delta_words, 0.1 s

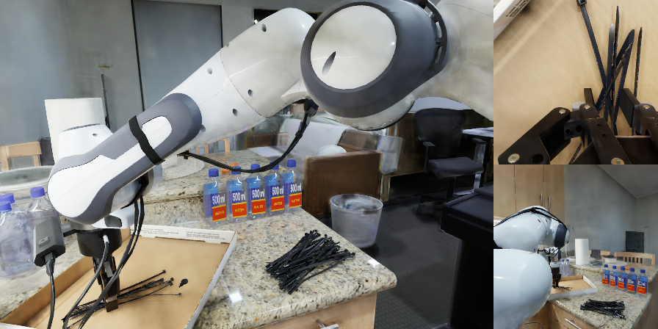R -283 405 526, 0 100 0, -57 0 82, 32. Camera 422, -1 24 97, 100 2 0

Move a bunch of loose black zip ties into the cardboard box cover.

R right 1 up 27 near 1 tipaway 0 open 28
